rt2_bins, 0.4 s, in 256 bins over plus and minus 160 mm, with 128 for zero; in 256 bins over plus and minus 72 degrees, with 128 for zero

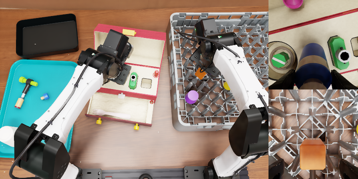R 388 -246 149, 23 -25 -94, -72 -69 1, 62. L 355 80 174, 31 -15 -94, -42 -91 1, 40. Camera 32 36 907, 33 -1 -94, -2 -100 1

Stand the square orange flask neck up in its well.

0 129 127 120 128 128 128 74 124 129 125 128 129 128 152
